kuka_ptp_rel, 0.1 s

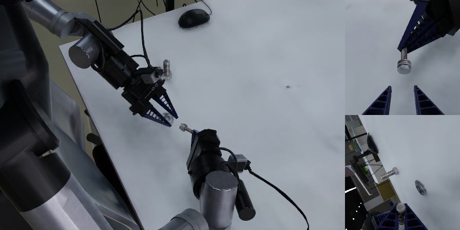R joints -24 -38 32 -74 -118 46 -77, 400 -58 88, 35 84 -41, -42 -25 -87, 9. L joints -25 49 -55 -103 50 12 101, 364 8 90, 45 -76 -47, -86 -51 0, 31. Camera 53 -634 1038, 27 55 -79, 90 -44 0

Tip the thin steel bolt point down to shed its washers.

R: GRIP(0.0)
L: PTP_REL {A1 -0.09, A2 -0.70, A3 0.26, A4 0.24, A5 -0.31, A6 0.53, A7 -0.06}
L: GRIP(30.2)
